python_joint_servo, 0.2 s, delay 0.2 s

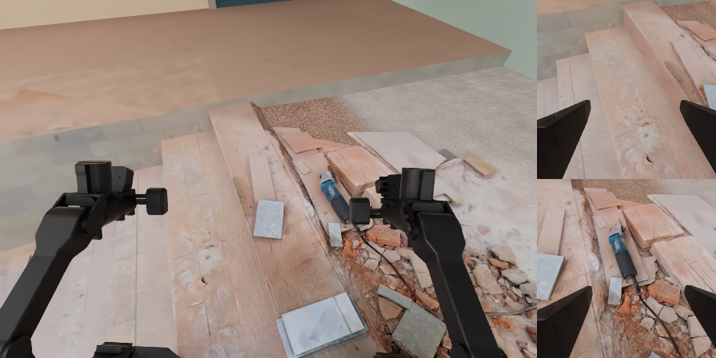R joints -2 71 73 -45 -2 -4, 353 -314 275, 74 1 -67, 4 -100 3, 86. L joints 0 69 74 -43 -1 -1, 353 303 293, 79 0 -62, 1 -100 0, 86. Camera -84 -51 828, 69 3 -73, 4 -100 -1
right.servo_j([-0.041, 1.234, 1.279, -0.777, -0.037, -0.076])
right.gripper.move(0.086)
left.servo_j([-0.007, 1.205, 1.299, -0.758, -0.013, -0.018])
left.gripper.move(0.086)

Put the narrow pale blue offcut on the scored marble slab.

right.servo_j([-0.151, 1.312, 1.226, -0.796, -0.075, -0.353])
